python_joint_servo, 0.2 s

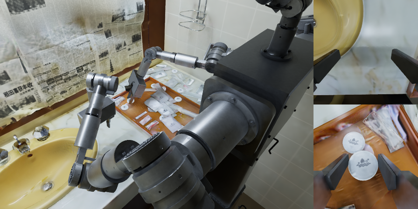R joints 161 -102 -113 -18 36 71 -46, 651 -13 45, 20 38 -90, 88 -48 0, 42. L joints -125 -83 137 -101 -28 114 -55, 512 266 113, 12 -1 -99, 1 -100 1, 77. Camera -133 549 864, 53 -52 -67, -71 -71 0
right.servo_j([2.815, -1.779, -1.967, -0.317, 0.624, 1.242, -0.806])
right.gripper.move(0.042)
left.servo_j([-2.178, -1.446, 2.399, -1.771, -0.481, 1.985, -0.956])
left.gripper.move(0.077)

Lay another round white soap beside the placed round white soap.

right.servo_j([2.810, -1.781, -1.968, -0.294, 0.627, 1.216, -0.817])
right.gripper.move(0.030)
left.gripper.move(0.076)
